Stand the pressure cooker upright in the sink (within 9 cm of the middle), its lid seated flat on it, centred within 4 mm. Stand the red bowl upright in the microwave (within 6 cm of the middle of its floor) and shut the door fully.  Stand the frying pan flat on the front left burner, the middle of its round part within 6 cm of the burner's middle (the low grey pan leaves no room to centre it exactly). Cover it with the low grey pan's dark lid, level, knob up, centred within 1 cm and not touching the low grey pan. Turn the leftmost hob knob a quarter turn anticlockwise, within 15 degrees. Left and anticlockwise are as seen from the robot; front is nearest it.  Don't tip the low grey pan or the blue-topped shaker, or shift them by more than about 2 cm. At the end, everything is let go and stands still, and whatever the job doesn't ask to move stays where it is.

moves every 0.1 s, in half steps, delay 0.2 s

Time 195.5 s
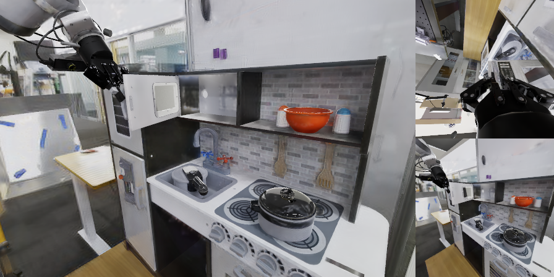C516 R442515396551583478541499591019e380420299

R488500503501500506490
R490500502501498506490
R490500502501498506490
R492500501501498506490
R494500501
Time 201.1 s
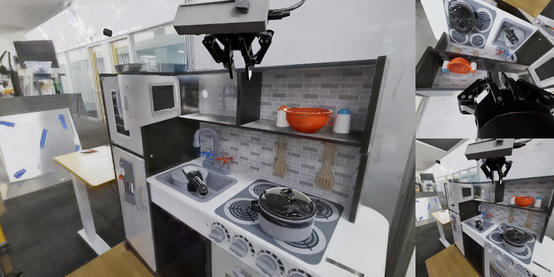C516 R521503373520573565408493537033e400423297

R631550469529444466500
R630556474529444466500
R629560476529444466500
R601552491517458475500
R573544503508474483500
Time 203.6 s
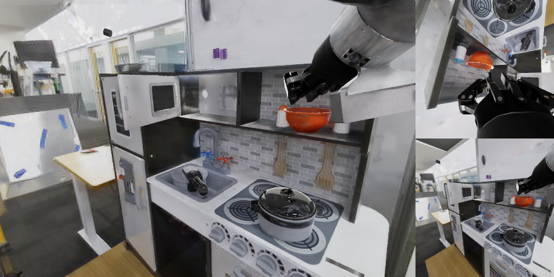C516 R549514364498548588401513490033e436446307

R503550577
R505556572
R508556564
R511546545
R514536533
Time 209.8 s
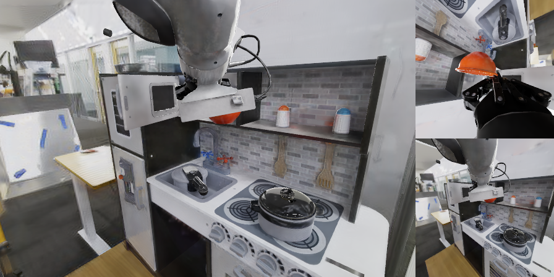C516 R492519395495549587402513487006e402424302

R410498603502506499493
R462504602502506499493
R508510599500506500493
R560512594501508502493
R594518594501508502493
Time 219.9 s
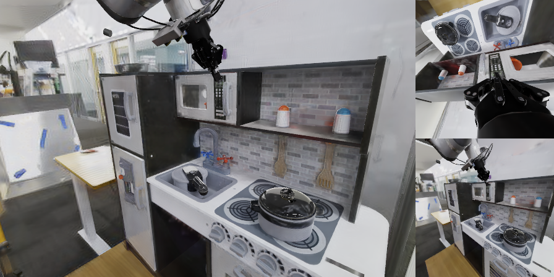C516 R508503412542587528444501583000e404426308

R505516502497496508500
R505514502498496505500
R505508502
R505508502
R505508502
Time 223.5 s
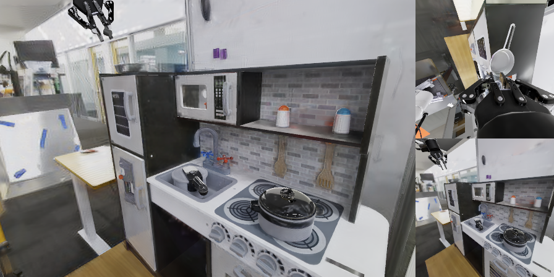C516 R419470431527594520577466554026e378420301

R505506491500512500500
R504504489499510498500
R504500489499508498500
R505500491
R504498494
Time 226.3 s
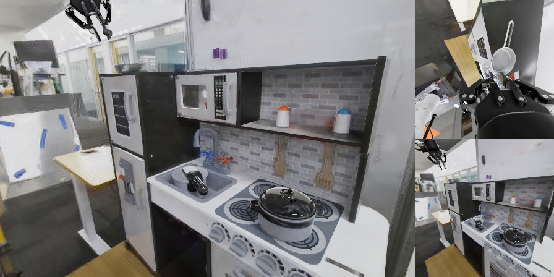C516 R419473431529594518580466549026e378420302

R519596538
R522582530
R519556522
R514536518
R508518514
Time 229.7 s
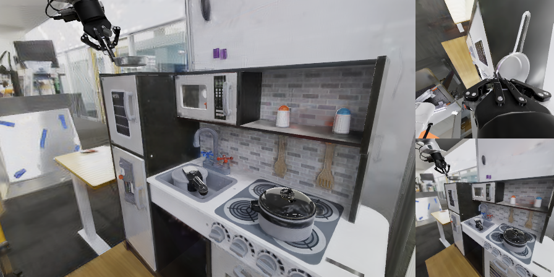C516 R421486438528594518581466548005e382421307

R502506499
R500506500
R500506500
R500506500
R500506500
R500504500
R499504503
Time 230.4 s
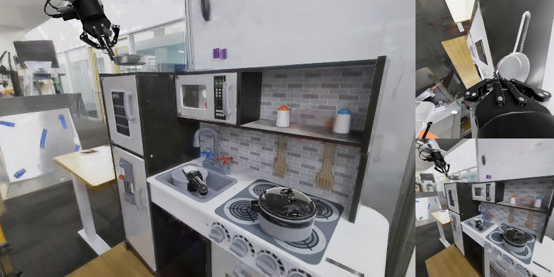C516 R421486437528594518581466549005e382421306

hold
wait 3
R528498464500488500495
R554498424500474500495
R579496385502466499495
R591490358503462497495
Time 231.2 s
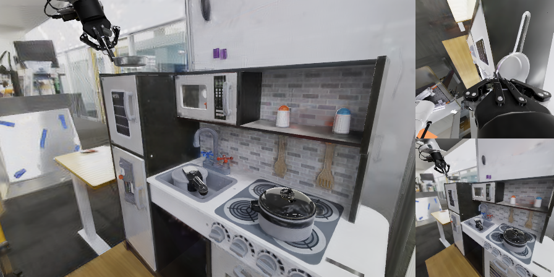C516 R422487436527595518579468552005e381421305

R590488345502460495495
R582490342502460495495
R575494347502458495495
R574500350502458495495
R578518363503458497495
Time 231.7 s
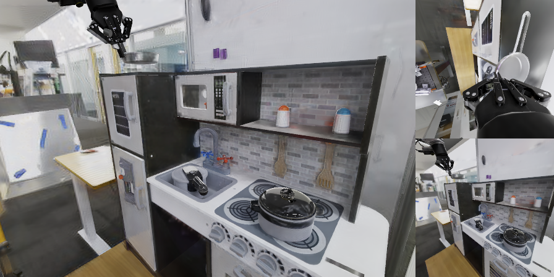C516 R440485413520595524565469570005e375419290

R580536373503460497495
R580566399503462497495
R579590422503466497495
R579608441501470497495
R580618454501472497495
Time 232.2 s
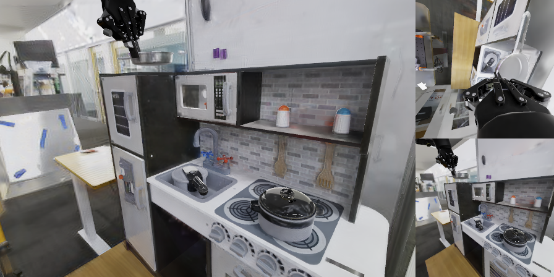C516 R458490389515594529545467583005e372420278

R584620461500472500495
R589620463500472500495
R591618464499474498495
R596618465499474498495
R596618465499474498495
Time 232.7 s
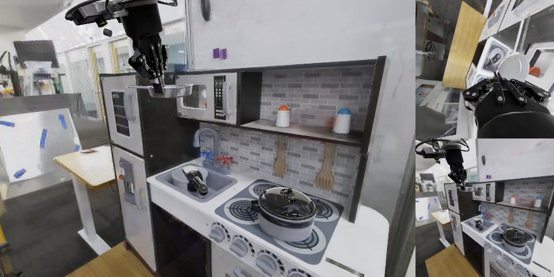C516 R474512378509594532530466589005e381419282

R597618467499472498495
R602616469498472496495
R607614471497472497495
R611618474497474497495
R612620473497474497495
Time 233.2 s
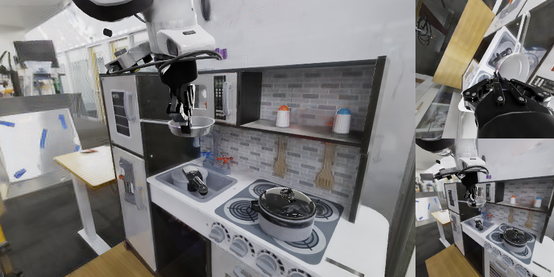C516 R489534369504594535516465592005e394421295

R609624481497478497495
R601628486497480499495
R587628505498484501495
R573626523498488501495
R560620537499492503495
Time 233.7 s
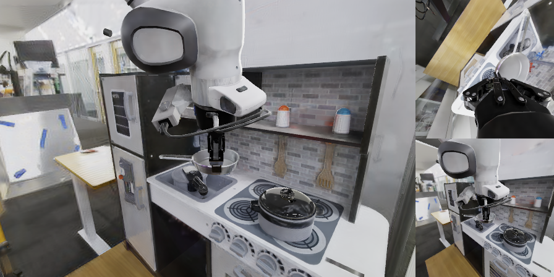C516 R506556362502594534503466594005e411430312

R553616542
R546598536
R542584527
R534562518
R530544513
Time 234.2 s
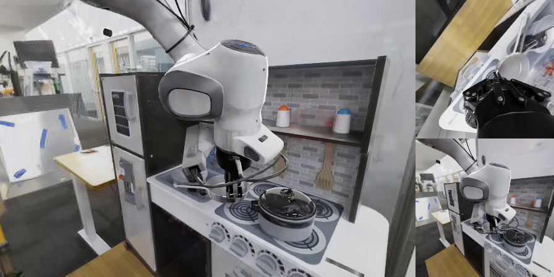C516 R514577366499595532500468595005e424443323

R523524512
R518512512
R514504511
R510504509
R508504508
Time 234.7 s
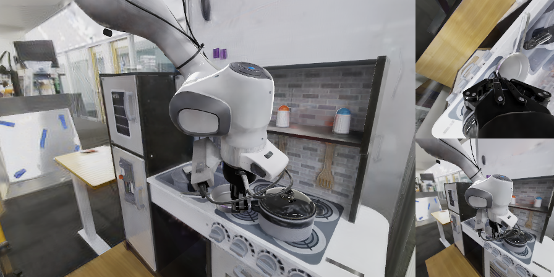C516 R517584367499595532500468595005e428449326

R508504508
R507504506
R506504504
R503502501
hold
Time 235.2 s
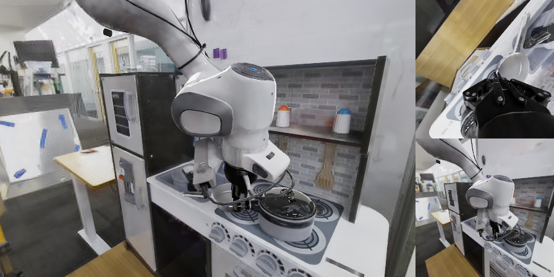C516 R518584368499594533500467594005e429449325

hold
hold
R497502499500500500521
R497502499500500500521
R497502499500500500520
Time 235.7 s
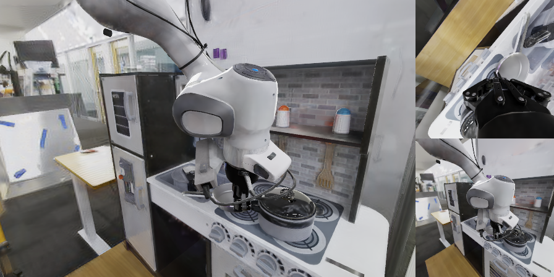C516 R518584368499594534500466594006e430449325

R497500499500500500511
hold
hold
hold
hold
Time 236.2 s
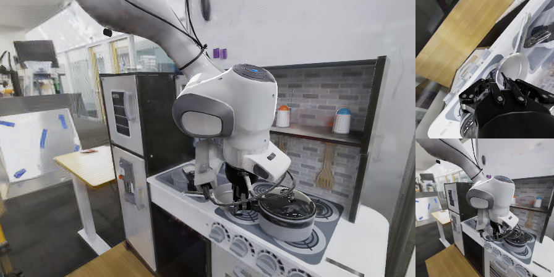C516 R518584368499594534499466594026e429449325

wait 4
R498474490
R498448481
R500416476
R497392473
R498368479496494502500
R498354486493490499500
R510374478487476490531
R521400467480466485531
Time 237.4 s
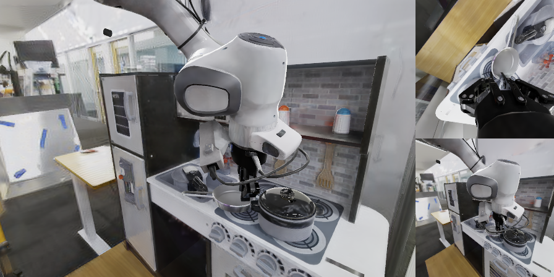C516 R522570366502594535497465594026e426444321

R532438453475456478527
R540464446474450474518
R548478444473448473510
R554482444472446471500
R557480447473446468500
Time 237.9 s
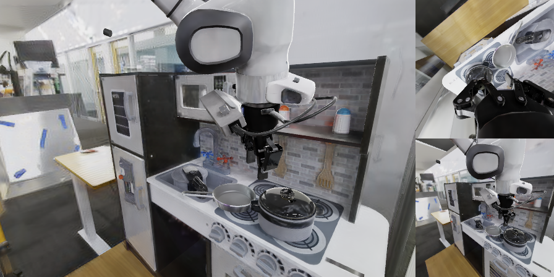C516 R528554360508596527471477593056e421437317

R560478448473446468500
R544484461480462478500
R527490473486476489500
R514494483489488496500
R510496489492494497500
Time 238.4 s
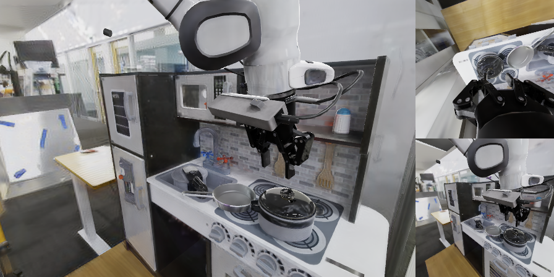C516 R537551352519596519441496581057e421437316

R509496492493496499500
R509496492493498499500
R508496494
R507498495
hold
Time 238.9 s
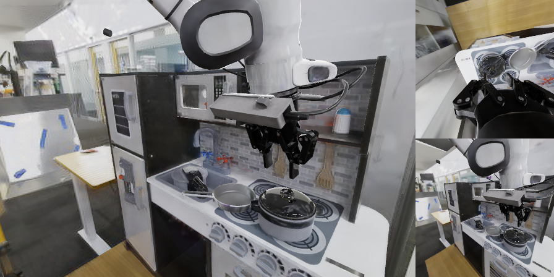C516 R538551351520596517439499579057e421437316

hold
R497504503
R495502504
R497500503
hold
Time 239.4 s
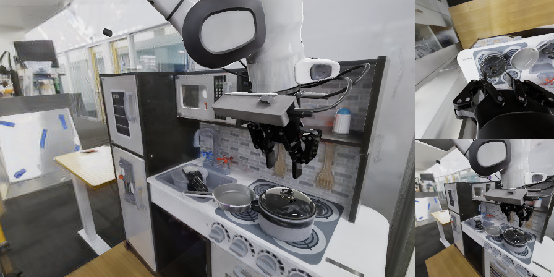C516 R539551350520597516439500579057e422438317

hold
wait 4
R510528513
R522556525
R530576533
R535586539
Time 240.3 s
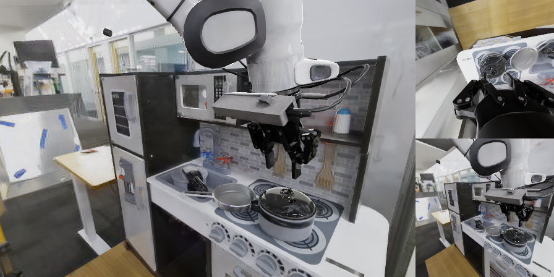C516 R539551351520597515439500580057e422439318

R536580537
R534570529507502495500
R531548521507502495500
R526532515507502497500
R521516513509500496500
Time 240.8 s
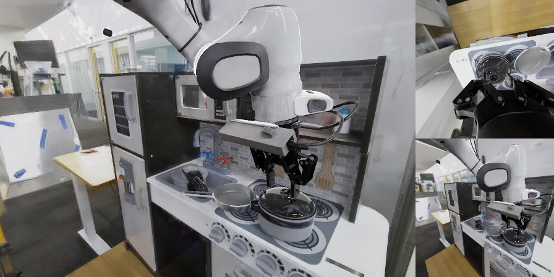C516 R542565355518598512439501579057e428447323

R516504512509500496500
R513500510509500496500
R510500509507500497500
R510500509507500497460
R508502509507500497460
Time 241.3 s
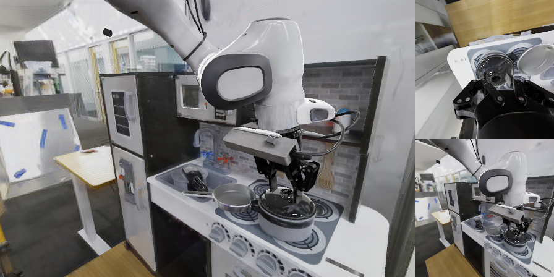C516 R543568356519597512439502579057e430449324

R508502508507498497460
R505502502504498498460
R503502501502498499465
R500502500500500500469
R499502503500500500469
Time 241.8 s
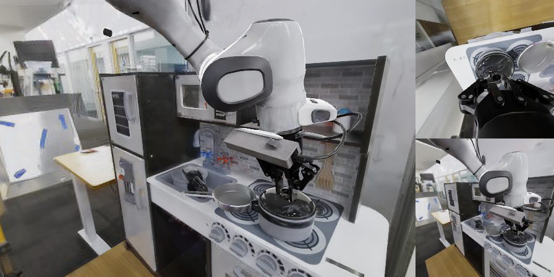C516 R544568357520597516439500580031e431449323

R498502501500500500469
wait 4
R498492501
R496484500
R494468501
R489452500
R489452500
R488458497
R485470491
R484480488
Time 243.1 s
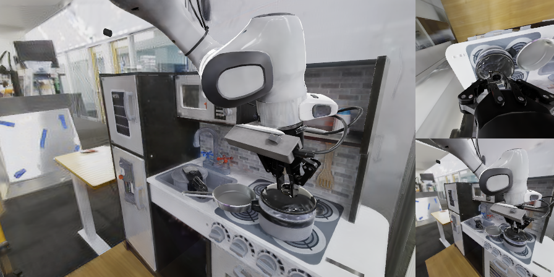C516 R545565358521596517439499579031e431449323

R483484486
R484486488
R485488491
R489492494
R492498497
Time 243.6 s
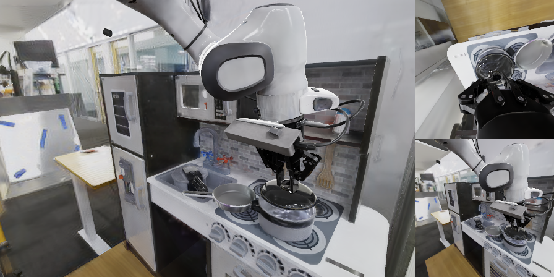C516 R544562357520597516439499579030e429447323

hold
hold
R504502500
R505502502
R505500502
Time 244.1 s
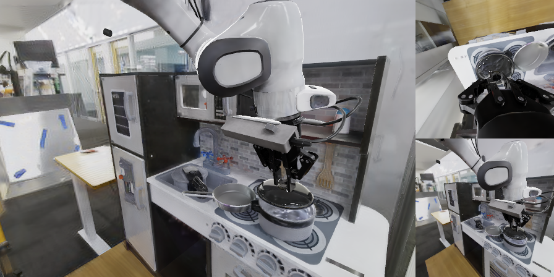C516 R543562357519597516439499579030e428446322

R505500502
R505500502
R505500502
R505500502
R505500502
R481500526
R456500550
R431500572
R413500580
R405498577
R403496568
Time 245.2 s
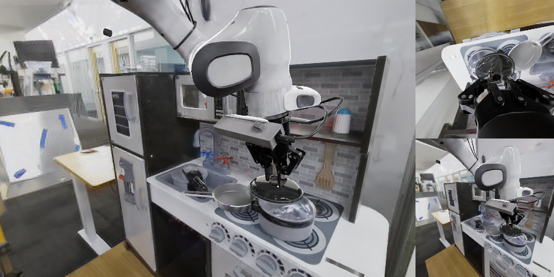C516 R538562364519597516439499579030e426445324

R405494563
R408494560
R421506543
R432518530
R460536502
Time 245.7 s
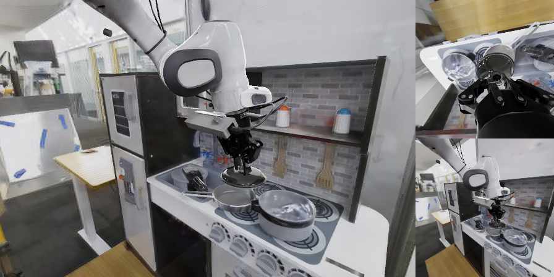C516 R522563381519597516439499579030e417442329

R483546481
R501554478
R512560484
R515556494
R514548503
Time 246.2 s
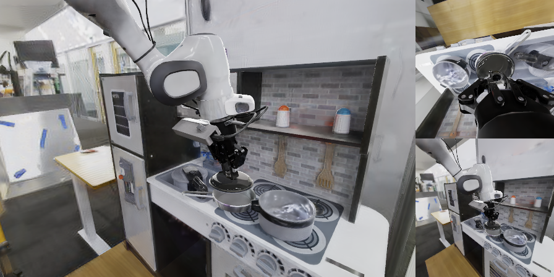C516 R516569382520597514440501580030e415442331

R512532508
R512518512
R512510512506498499490
R511508510506498499490
R510508509
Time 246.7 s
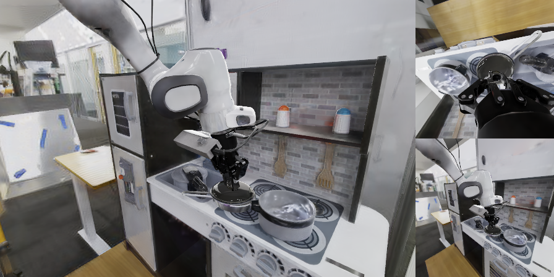C516 R516574381520597513440501580030e418445332

R509508505
R506506504
R503504503
hold
hold
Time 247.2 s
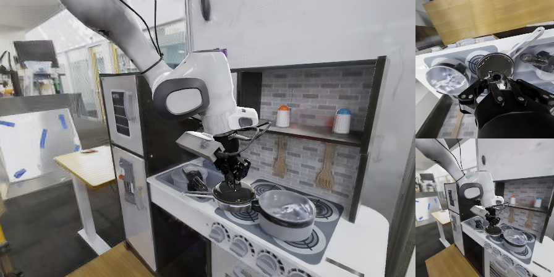C516 R517575382520597516440499580030e419446332

hold
hold
hold
R497502499500500500514
R497502499500500500513
R497500499500500500513
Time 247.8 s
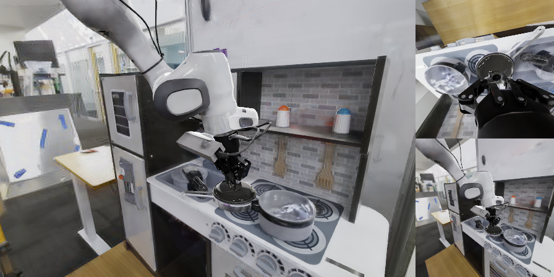C516 R518575382520597516439499580030e419446332

R499500498500500500507
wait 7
R496480495
R492460492
R482440479
R470424465
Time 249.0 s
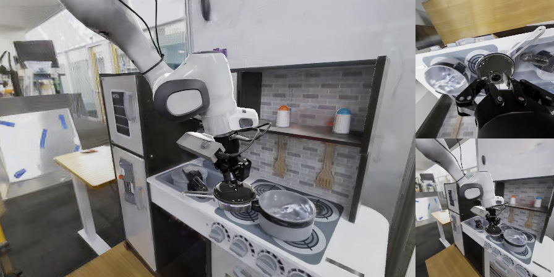C516 R518575382520597516439499580044e419445332

R448420440
R428420425495498504500
R433440436495498504500
R443462455496498506500
R456480474496498506500
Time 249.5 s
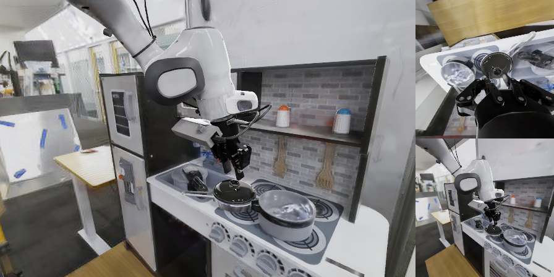C516 R516564376523596517440500580044e414439327

R469494483495498504500
R477498488495498504500
R480498489495498504500
R485494491
R489492496
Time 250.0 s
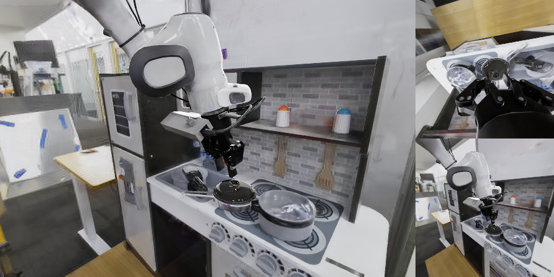C516 R511561373521596517439499579044e410434322

R495494498
R497496499
hold
hold
hold
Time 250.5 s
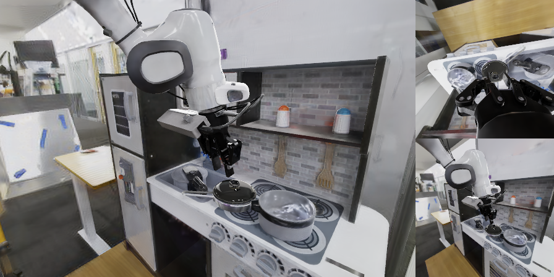C516 R510560372520597516439499579044e409433321

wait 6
R501508497498502501500e502504505
R497526484497504508500e511510510
R490554463495506519500e522520516
R483584442496508530500e538532523
R477610427501510541500e557546530
R470626421506510550500e572562534
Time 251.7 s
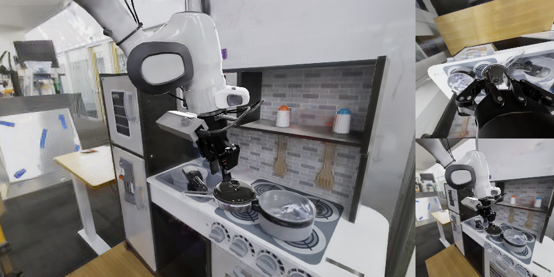C516 R507563368514598514441497580044e411434322

R463636429514510557500e587576534
R456636443525512561500e597590532
R452632464537512560500e605602526
R455622487551514556500e610612517
R466608506564516551500e612622506
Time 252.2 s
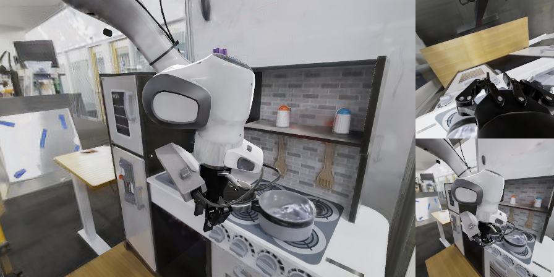C516 R495585353480596519453473584044e421443325

R482592523573520542500e611628493
R504574533581524530500e608632481
R527558536584526518500e601634471
R547542534586530506500e591632463
R564528527583532494500e579628457
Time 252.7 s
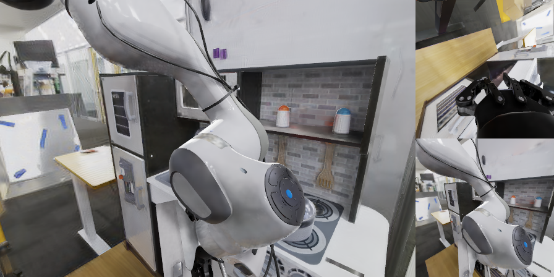C516 R484601353456565562482426565044e440462324

R573520516577532486500e569620453
R577512506568530481500e556610454
R574510498557528480500e544598457
R566508495546524480500e534580463
R552510495531518482500e523562473
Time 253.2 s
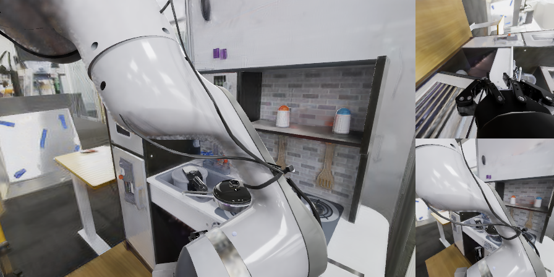C516 R491602356470532590490405530044e451478318

R539512498518512486500e514542483
R529514502510508489500
R525512507505506491500
R524512505505506491500
R521514504504506494500
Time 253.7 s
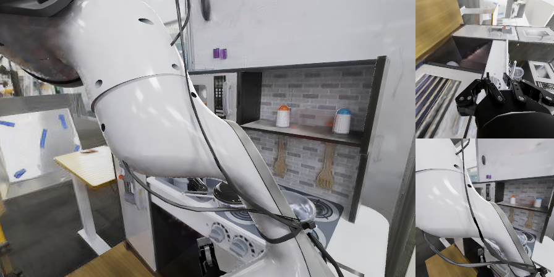C516 R496601355478519596486402516044e454486314

R519514503504506494500
R516514502504504494500
R511512500
R506506499
R504502498
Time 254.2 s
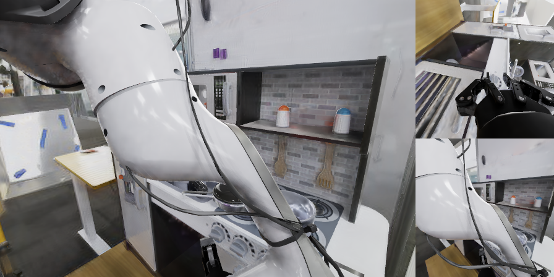C516 R498602355480519596484403516044e455487314

R504498498
R502496499
R500496500
R498496501
R496498502
